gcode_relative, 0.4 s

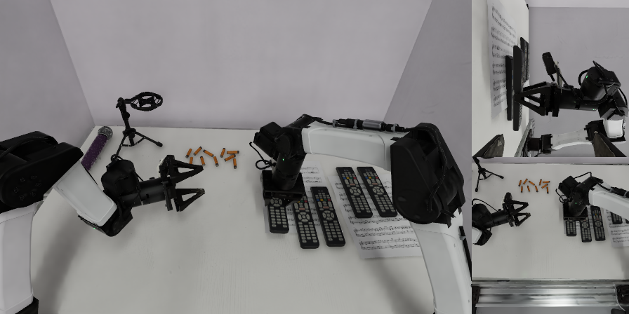R 344 -105 67, 9 8 -99, -4 100 8, 48. L 347 99 138, 34 -94 -1, 1 -1 100, 78. Camera -176 7 670, 76 0 -65, 1 -100 2

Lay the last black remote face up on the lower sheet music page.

T1 G91 G1 X-0.4 Y1.0 Z-11.4 A0.0 B0.2 C0.3 S36.2
